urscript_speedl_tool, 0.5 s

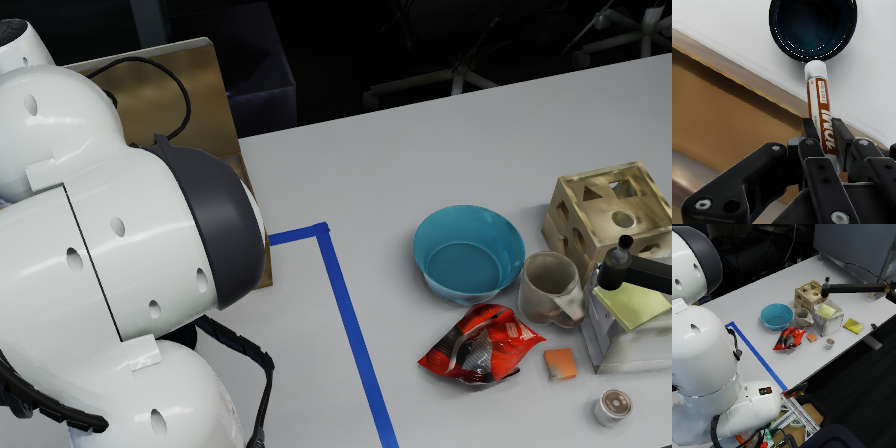R -319 901 677, 10 99 -4, -70 5 -71, 17. Camera 1129, 0 79 62, 100 0 0

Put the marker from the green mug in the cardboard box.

speedl(in_tool([-0.181, 0.003, 0.062, -0.03, 0.28, 0.19]), a=5)
rq_move(255)
